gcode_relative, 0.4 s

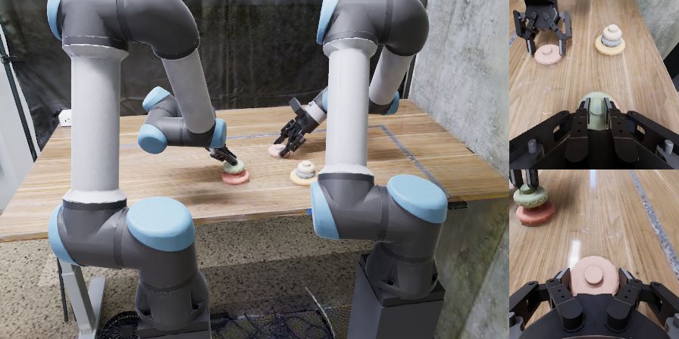R 626 -100 19, 0 71 -71, 100 0 0, 73. L 490 79 72, 0 -70 -71, -100 0 1, 20. Camera -651 167 713, 85 -12 -51, -15 -99 -1

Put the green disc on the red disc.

T1 G91 G1 X0.0 Y0.0 Z0.0 A0.0 B0.0 C0.0 S72.6
T2 G91 G1 X0.6 Y-0.7 Z-0.3 A0.0 B0.0 C0.0 S0.0
